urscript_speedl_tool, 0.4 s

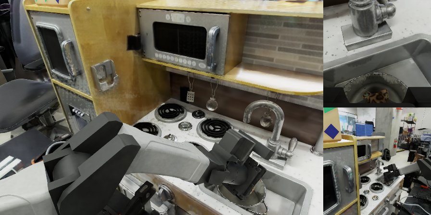R 197 544 397, 65 66 38, 51 0 -86, 30. Camera 515, -3 54 84, 100 6 0

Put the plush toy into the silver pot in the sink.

speedl(in_tool([-0.003, 0.001, 0.000, 0.00, 0.00, 0.00]), a=5)
rq_move(171)
